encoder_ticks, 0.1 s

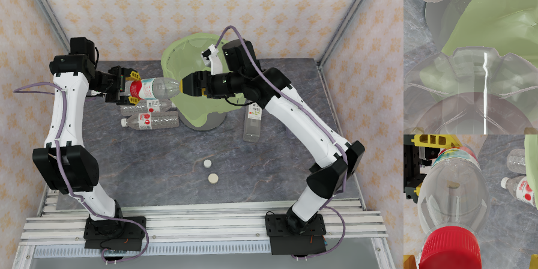R joints 39 97 106 -43 -28 34, 321 53 348, 26 82 -50, 44 -57 -69, 62. L joints 9 98 103 -75 44 -78, 371 213 281, 31 -66 -68, 89 -6 46, 53. Camera -151 37 947, 48 -3 -88, -2 -100 2
2486,3155,3253,1557,1726,2440,62,2147,3160,3222,1196,2548,1157,53

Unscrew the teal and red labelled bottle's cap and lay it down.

2490,3154,3265,1569,1735,2445,62,2147,3160,3222,1196,2548,1157,13
